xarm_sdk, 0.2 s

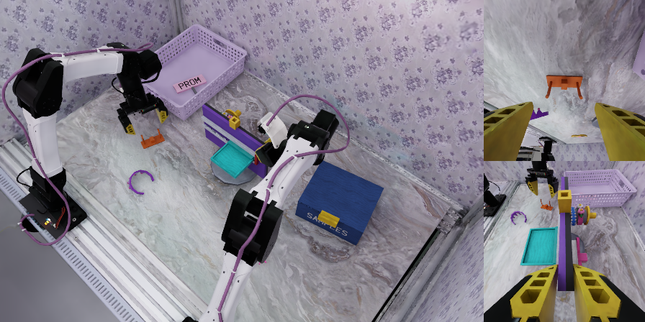R 443 -89 177, -1 78 -62, 100 0 -1, 18. L 334 280 71, -6 -25 -97, 95 -31 2, 82. Camera -68 -481 1057, 42 38 -82, 67 -74 -1
right.set_servo_cartesian([443.2, -89.3, 176.6, -179.1, -51.6, 89.2])
right.set_gripper_position(164)
left.set_servo_cartesian([333.7, 279.9, 71.3, 179.1, 14.8, 71.9])
left.set_gripper_position(753)

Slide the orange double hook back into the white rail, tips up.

right.set_servo_cartesian([443.0, -89.3, 176.5, -179.0, -51.6, 89.1])
right.set_gripper_position(162)
left.set_servo_cartesian([334.5, 272.1, 38.9, 179.2, 16.2, 69.9])
left.set_gripper_position(762)
